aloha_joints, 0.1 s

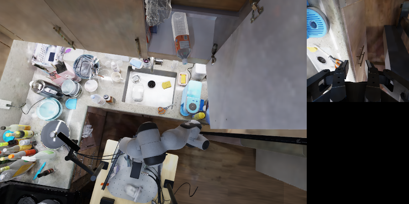R joints -10 10 -56 -145 38 127 -51, 204 -323 172, 22 39 -89, -97 5 -22, 34. Camera 162 -82 1532, 17 4 -99, 21 -98 0
[-0.175, 0.177, -0.985, -2.530, 0.658, 2.210, -0.893, 0.40]

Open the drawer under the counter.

[-0.315, 0.364, -0.894, -2.442, 0.838, 2.185, -1.088, 0.40]
